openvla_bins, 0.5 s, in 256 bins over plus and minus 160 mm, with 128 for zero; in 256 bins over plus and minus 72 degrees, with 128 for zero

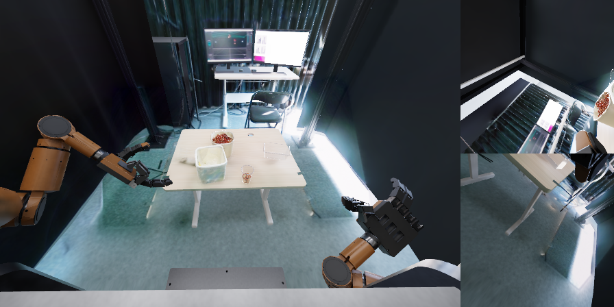R 533 191 640, -2 -5 100, -100 -1 -2, 150, tips -94 -46 167, -184 -207 116, -160 -231 112, -37 -90 43, -19 -109 35. L -347 5 704, 58 -67 46, 80 58 -16, 151, tips -94 46 167, -183 208 115, -160 232 110, -37 91 42, -18 109 36. Base. Camera 697, 2 -76 -65

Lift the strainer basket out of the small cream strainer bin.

128 128 128 128 128 128 255 128 128 128 128 128 128 128 128 128 128 128 128 128 128 128 199 98 99 177 149 176 255 128 128 128 128 128 128 128 128 128 128 128 128 128 128 128 128 128 128
